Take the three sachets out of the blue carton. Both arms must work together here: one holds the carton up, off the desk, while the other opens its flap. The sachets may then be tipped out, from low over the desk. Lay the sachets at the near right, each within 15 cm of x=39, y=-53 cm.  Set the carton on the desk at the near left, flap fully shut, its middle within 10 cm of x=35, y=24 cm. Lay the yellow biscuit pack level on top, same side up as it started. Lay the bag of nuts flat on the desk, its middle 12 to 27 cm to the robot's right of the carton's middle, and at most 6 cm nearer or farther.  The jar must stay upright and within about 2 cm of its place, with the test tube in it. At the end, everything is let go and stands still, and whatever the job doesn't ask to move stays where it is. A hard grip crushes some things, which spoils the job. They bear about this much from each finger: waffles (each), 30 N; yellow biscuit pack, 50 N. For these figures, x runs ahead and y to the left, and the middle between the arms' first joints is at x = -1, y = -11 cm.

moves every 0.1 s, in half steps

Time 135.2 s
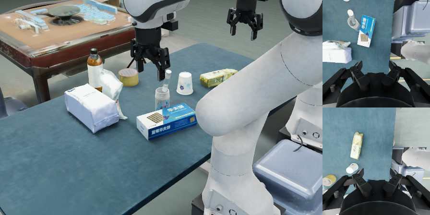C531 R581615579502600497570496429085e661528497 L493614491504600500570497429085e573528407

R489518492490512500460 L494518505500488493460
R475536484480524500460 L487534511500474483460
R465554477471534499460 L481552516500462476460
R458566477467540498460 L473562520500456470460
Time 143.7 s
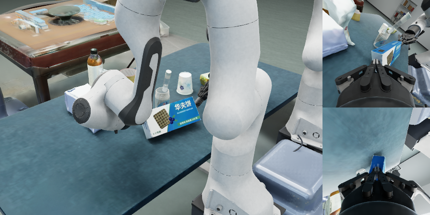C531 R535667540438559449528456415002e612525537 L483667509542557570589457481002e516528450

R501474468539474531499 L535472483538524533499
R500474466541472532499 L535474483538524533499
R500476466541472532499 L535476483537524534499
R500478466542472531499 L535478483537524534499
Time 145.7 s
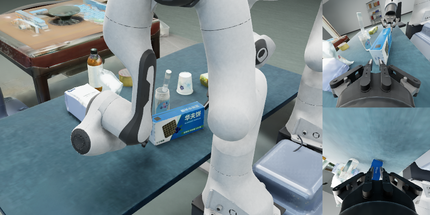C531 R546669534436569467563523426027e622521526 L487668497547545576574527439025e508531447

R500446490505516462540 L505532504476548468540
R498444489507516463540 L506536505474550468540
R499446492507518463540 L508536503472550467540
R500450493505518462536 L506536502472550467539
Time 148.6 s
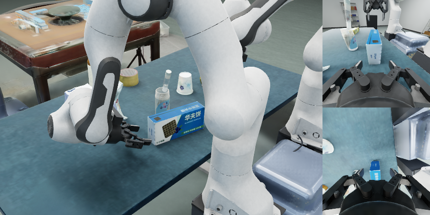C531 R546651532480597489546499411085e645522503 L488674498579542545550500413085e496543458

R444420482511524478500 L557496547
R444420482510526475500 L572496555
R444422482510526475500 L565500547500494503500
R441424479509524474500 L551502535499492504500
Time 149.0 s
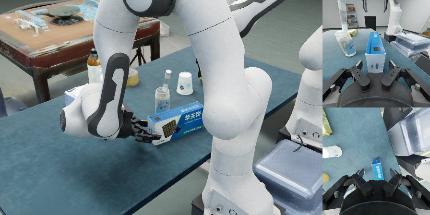C531 R540638530495600499532501405085e645524496 L497673505581541543547500412085e500542461

R451446482505516484500 L529502521499492504460
R462468485499508492500 L513502512499490504460
R472488487494502498500 L504502508499490504460
R478500489493500500500 L502504507499490504460
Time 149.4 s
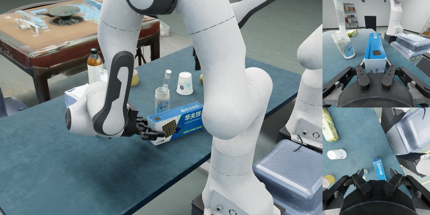C531 R537632529500600503526503403085e643525494 L500673506580541543548500412059e502540461

R480504490493498500500 L502504507499492504460
R479502487493498500500 L502504507499492502460
R481502489494498501500 L504504505499494502460
R483500493 L502504504499496502460
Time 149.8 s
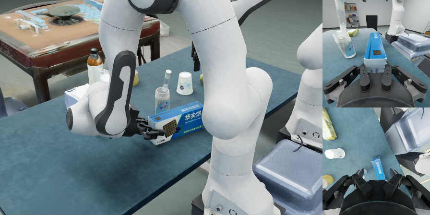C531 R535633528500600501526501404085e641524496 L500673507579542545550500413045e502540461

R491500496 L500504503499498502460
R496500499 L499504504500498500460
L499504504
L498504503
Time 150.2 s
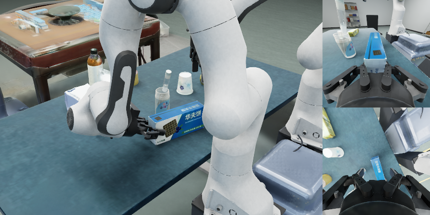C531 R534633527501600500527500404085e640524497 L500673507578542546551500414045e502539460

L499504502
L499504502
L499478502
L499450502
L499428502
L501412498
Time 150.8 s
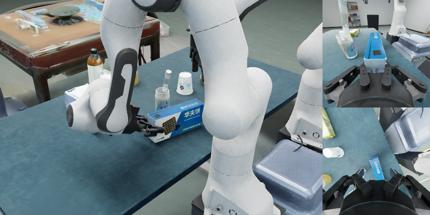C531 R534633527500600500527500404085e640524497 L499670508577543547552500414045e504537459

L505410496
L510428490
L512436487
L513446482501506496490
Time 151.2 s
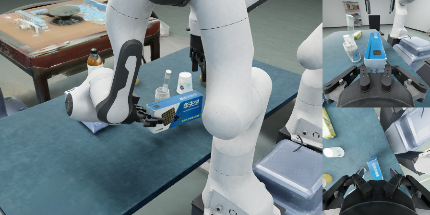C531 R534633527500600500527500404085e640524497 L498662510576544548553501415045e510533455

L511448481499506494490
L511450481499508494490
L510452480499508494490
L510454480501508496490
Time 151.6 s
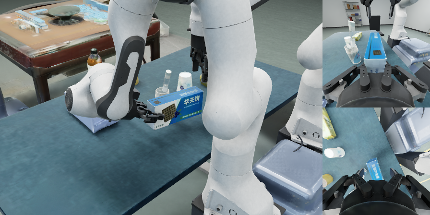C531 R534633528500600501526501404085e640524496 L499658510576544548553501415045e513531453

L510456480501508496490
L511456478499508494490
L509462477499506494490
L508468479499506494490
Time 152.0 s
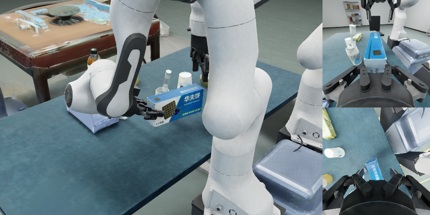C531 R534633528500600501526501404085e640524496 L499655510575545548553501415045e515529452

L508472479500506493490
L508476479500508493490
L508476479500508493490
L508478479499508494490
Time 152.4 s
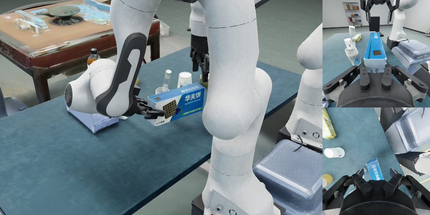C531 R534633528500600501527501404085e641524496 L500654509577544547552500415045e515529452

L503480482501506496490
L500484490
L498490496
hold
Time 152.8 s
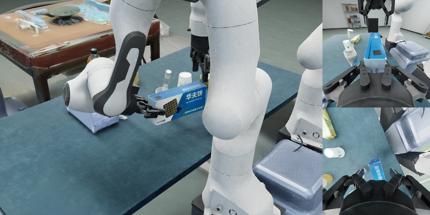C531 R534633528500600501527501404085e641524496 L500652507578542546551500414045e516528451

hold
L499504502
L499504502
L499504502
L499504502
L499504502
L500504503
L500504503
L502504501
L500504503
L500504503
hold
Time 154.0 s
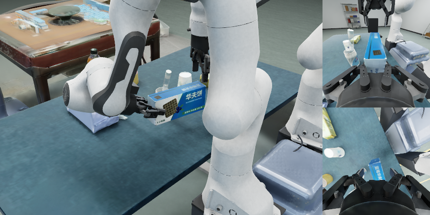C531 R534633528500600501527501404085e641524496 L500652507578542546551500414045e516528451

hold
hold
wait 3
R496516502
R496530505497500500500
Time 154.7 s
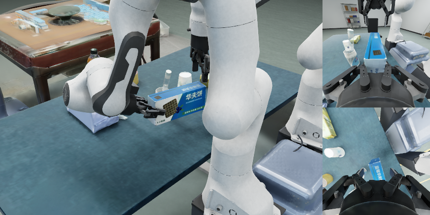C531 R534633528499600501527501404085e640524497 L500652507578542546550500414045e516529451

R495544506
R495554506496500502500
R495566504
R496572499
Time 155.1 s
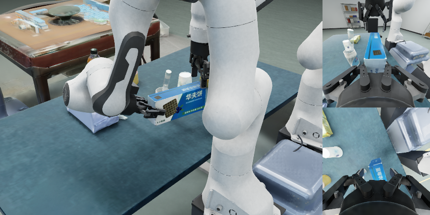C531 R534640529498600500526500404085e637523500 L500652507578542546550500414045e516529451

R500564493
R504554488
R509534481
R512518477
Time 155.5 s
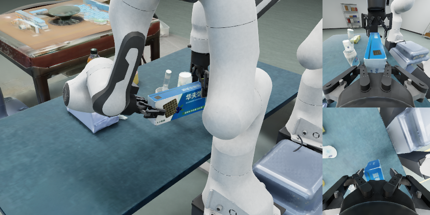C531 R535647526498600499527499404085e633522503 L500652507578542546550500414045e516529451

R514508473
R515502469
R516500472
R516498472
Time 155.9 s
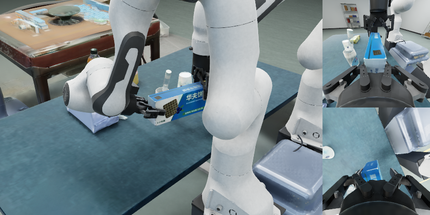C531 R536648524498600498527499404085e634522502 L500652507579542545550500413045e516529451

R518498476
R518498479
R523498485 L496500502
R527498490 L495500504
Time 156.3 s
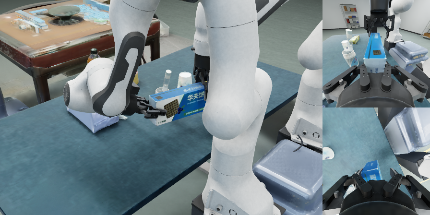C531 R537648524498600499526500404085e636522501 L501652507579542545549500413044e516529451

R534498495 L492500504
R538498498 L490500503
R544500500 L488500503
R546498499 L488500503
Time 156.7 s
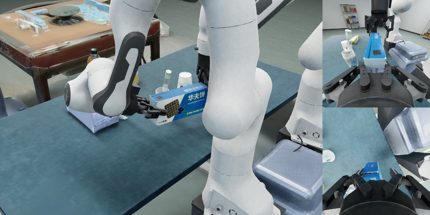C531 R541648525497600499525500403085e639523499 L501652507579542544549500413044e516529451

R548498498500488497500 L488500503
R551498495500480497500 L488500503
R555496493500466497500 L490500503
R559496491500454497500 L495500504
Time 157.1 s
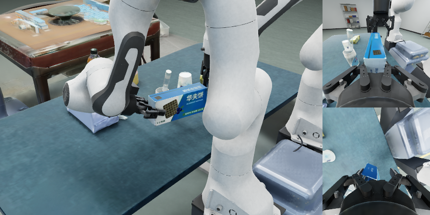C531 R545649526497600500531501405085e643524498 L500652507579542545550500413044e515529451

R557494487500448497500 L499500504
R555492486500444497500 L504498505
R549492484500442497500 L506498505
R546490481501442498500 L508498503
